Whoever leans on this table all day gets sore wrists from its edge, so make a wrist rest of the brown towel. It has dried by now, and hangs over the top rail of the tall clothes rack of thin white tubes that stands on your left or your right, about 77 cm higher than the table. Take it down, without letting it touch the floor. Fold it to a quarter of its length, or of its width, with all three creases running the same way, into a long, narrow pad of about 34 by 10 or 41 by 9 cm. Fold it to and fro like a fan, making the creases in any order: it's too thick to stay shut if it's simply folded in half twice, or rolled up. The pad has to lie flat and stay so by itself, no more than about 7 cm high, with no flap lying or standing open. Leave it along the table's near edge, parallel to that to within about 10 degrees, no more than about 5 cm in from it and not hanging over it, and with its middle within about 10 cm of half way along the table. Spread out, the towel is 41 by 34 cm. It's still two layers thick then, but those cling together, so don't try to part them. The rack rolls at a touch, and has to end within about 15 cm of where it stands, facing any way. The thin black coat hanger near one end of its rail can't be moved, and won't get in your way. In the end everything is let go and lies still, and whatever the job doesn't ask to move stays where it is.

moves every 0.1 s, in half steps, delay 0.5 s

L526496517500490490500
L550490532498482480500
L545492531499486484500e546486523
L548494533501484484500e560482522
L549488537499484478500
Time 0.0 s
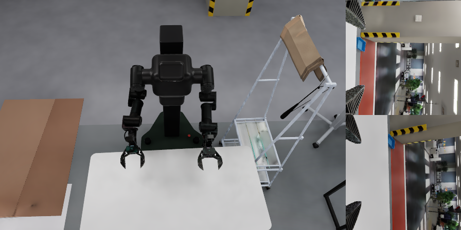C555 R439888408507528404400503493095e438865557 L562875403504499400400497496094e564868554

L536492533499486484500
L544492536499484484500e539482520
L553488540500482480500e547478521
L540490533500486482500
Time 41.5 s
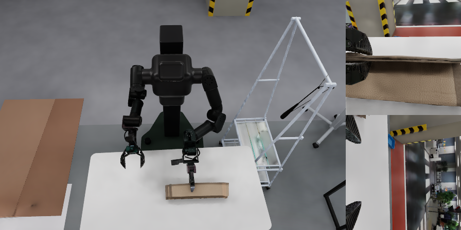C555 R439888408507528404400503493095e438865557 L534909387506561421495579561009e575862504

hold
hold
hold
hold
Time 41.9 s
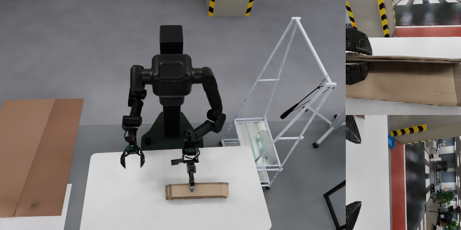C555 R439888408507528404400503493095e438865557 L534909387506561421495579561009e575862504

L487500525506500501492
L472500553510500500492
L463500559510502500492
L462504563511502502492
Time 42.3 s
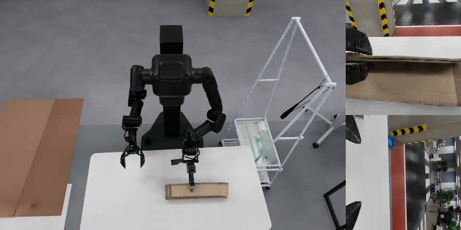C555 R439888408507528404400503493095e438865557 L534909387506561421495579561009e575862504

L465502565511500502492
L466504562511502502492
L462504563511502502492
L465502567511500502492
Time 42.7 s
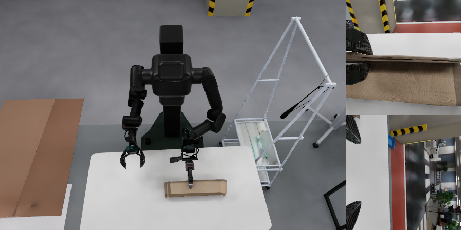C555 R439888408507528404400503493095e438865557 L530909395507565424495576565009e575862505

L462502563511502502492
L462502563511502502492
L463502565511502502492
L464502561511502502492e475516526
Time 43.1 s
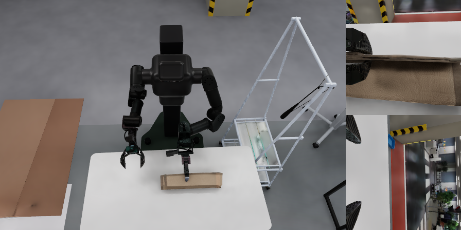C555 R439888408507528404400503493095e438865557 L525909405506570429494571570009e574863507

L466502562510502500492e471518535
L465506569513500501492
L468506562511500502492
L467504558511500502492
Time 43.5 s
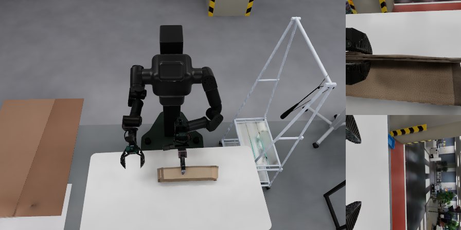C555 R439888408507528404400503493095e438865557 L519909418506575434493566575009e572864508

L470504553509500502492e467516546
L475504544509500502492e468516552
L484506540509498502492
L489502527
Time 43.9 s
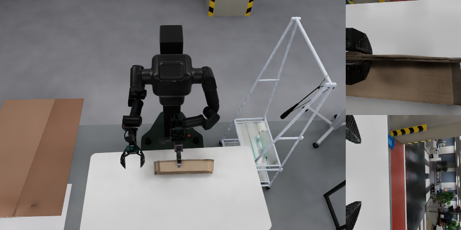C555 R439888408507528404400503493095e438865557 L513909431505580440494561579009e567867513

L491502524504500501492
L490502522e486506530
L492502518e485506534
L496504519
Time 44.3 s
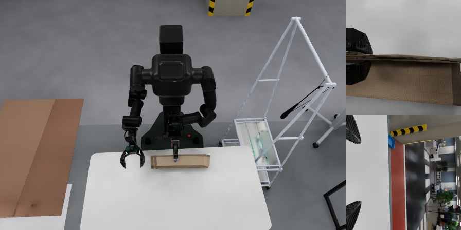C555 R439888408507528404400503493095e438865557 L507909440504583444494556583009e562869520

L497502517
L495500515502500500492
L493502514
L496502509
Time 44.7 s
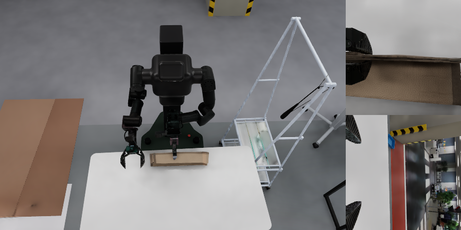C555 R439888408507528404400503493095e438865557 L505909445504584446494554584009e560870524

L497502505e493502514
Le492502512
hold
hold
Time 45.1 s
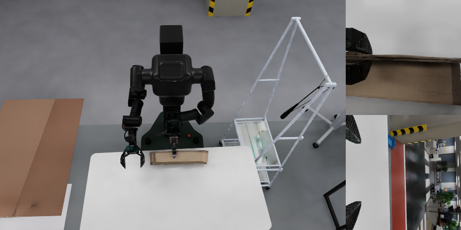C555 R439888408507528404400503493095e438865557 L505909448504584446493554584009e559871528

hold
hold
L500502500502500500540
L500506500502500500540
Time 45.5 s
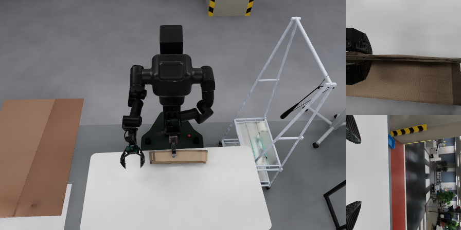C555 R439888408507528404400503493095e438865557 L504909448504585447494553584009e558871529

L500508502502500500540
L501512504502500500540
L501512506502500502540
L500514510502500502539
L501512512504500499526
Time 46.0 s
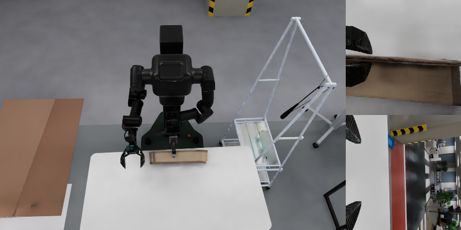C555 R439888408507528404400503493095e438865557 L504909448504585447494553585032e558871529

L499510515508500498514
L498506519510500500505
L499504523510500500500e490502521
L505472515e493502524
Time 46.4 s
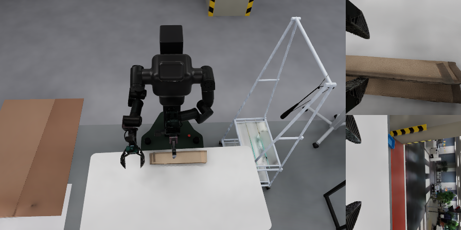C555 R439888408507528404400503493095e438865557 L504911449504585448493552585074e558871529

L512444510500500502500
L535424482490498502500
L558422467484500499500e530500516
L558442463483500497500e527498523
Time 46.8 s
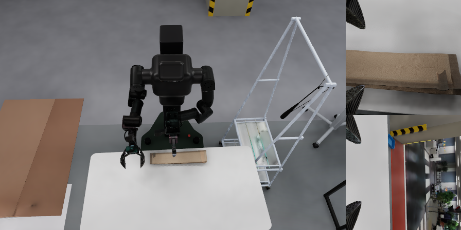C555 R439888408507528404400503493095e438865557 L504913452504588452493548588095e558871530

L543472479488498501500
L531486483492500500500
L526488486
L520488488496500499500e505500515
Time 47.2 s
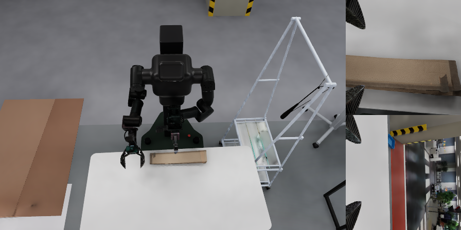C555 R439888408507528404400503493095e438865557 L509901451504587450494550586095e559871533

L516490488494500499500e500500518
L513498495
L513496495498500500500
L513494493496500499500
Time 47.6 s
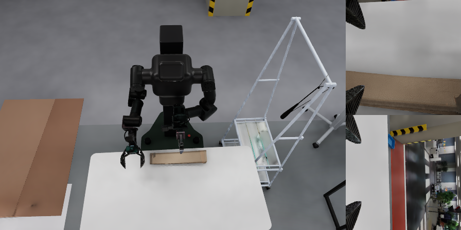C555 R439888408507528404400503493095e438865557 L517895447504582443494557582095e564871536

L512494491
L509496494
L505498497e496500509
Le494500511
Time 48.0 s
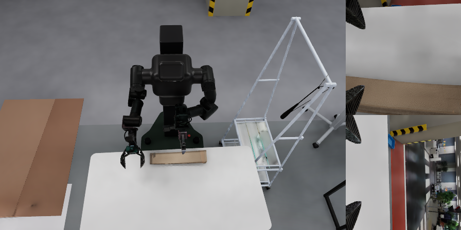C555 R439888408507528404400503493095e438865557 L520893444504580440494560580095e566871537

hold
hold
hold
hold
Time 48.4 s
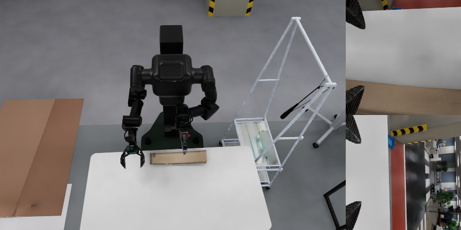C555 R439888408507528404400503493095e438865557 L522891443505579439494562579095e567870537

hold
hold
hold
hold
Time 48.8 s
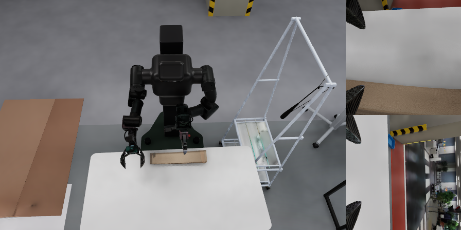C555 R439888408507528404400503493095e438865557 L522892443505579439494561579095e566870538

hold
hold
hold
hold
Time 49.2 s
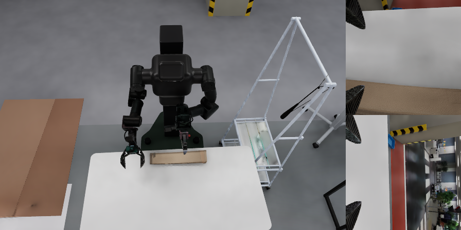C555 R439888408507528404400503493095e438865557 L522892443505579439494561579095e566870538

hold
hold
hold
hold
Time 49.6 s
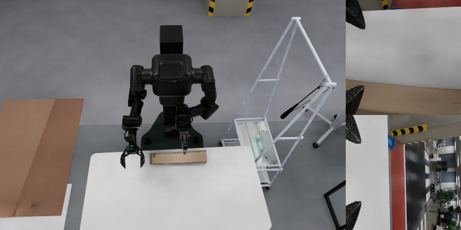C555 R439888408507528404400503493095e438865557 L522892443505579439494561579095e566870538

done
